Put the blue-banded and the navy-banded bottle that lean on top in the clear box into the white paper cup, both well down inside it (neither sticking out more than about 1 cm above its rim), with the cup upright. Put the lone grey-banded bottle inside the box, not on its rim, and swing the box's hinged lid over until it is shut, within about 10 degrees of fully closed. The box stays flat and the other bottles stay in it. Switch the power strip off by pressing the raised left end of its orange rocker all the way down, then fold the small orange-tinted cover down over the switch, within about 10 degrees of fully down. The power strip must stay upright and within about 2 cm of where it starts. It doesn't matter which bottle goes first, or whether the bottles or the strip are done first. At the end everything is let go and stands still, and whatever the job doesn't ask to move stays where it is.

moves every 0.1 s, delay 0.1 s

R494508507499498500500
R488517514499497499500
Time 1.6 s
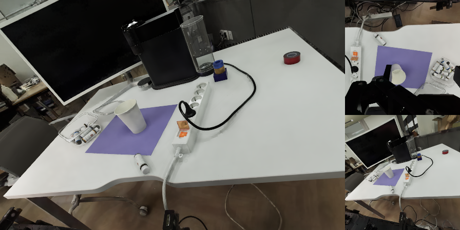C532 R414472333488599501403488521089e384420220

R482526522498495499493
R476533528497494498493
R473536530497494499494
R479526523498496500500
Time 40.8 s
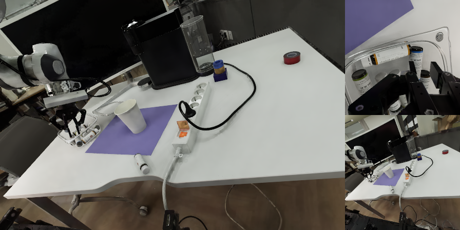C532 R355582395474593475426464443028e409445328

R495515504501503499500
R496514504501503499500
R496513504502502499500
R497511505502502499500
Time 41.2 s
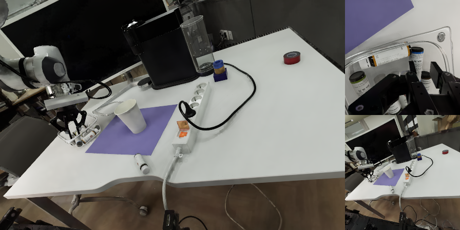C532 R354584395474593475426464443028e409446328

R498509505502502498500
R498509505
R499508504
R499507503
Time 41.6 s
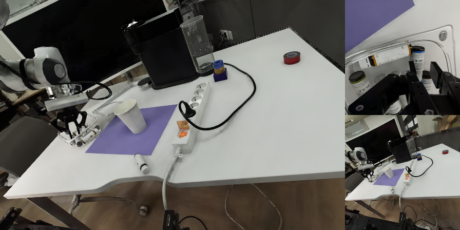C532 R354585396474593476426464443028e409447329

R499506502
R501504502
R502502502
R502500502
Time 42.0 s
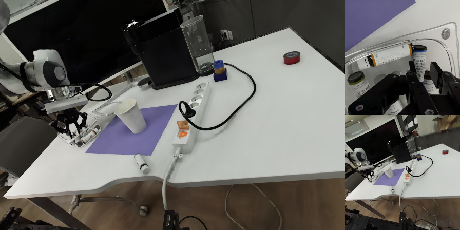C532 R353586396475594477425466444028e408447329

R501499501
hold
hold
hold
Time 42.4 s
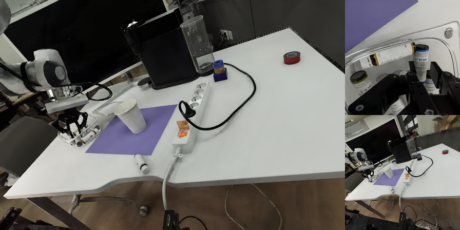C532 R353587396475594477424466444028e408448330

hold
R498504498
R497508496
R497508496
R496510497
R496510498
R497509498
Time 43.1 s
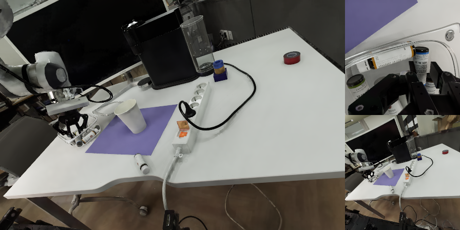C532 R353589395475594476425466444028e408449330

R497509499
R498509499
R498508499
R498507499
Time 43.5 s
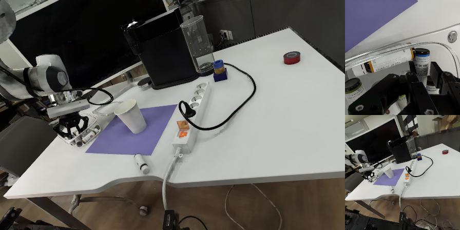C532 R352591395475594476425466444028e408450331

R499505500
R499504500
R500503501
R500503501
R500502501
R500502501
R500502501500500500472
